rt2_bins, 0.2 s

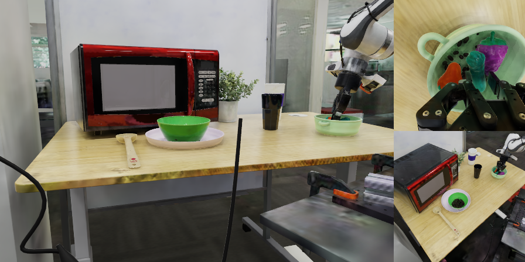R 434 -312 45, 2 35 -94, -66 71 25, 34. Camera -178 673 219, 82 -54 -20, -55 -84 0

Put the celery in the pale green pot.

0 129 123 162 119 128 117 153
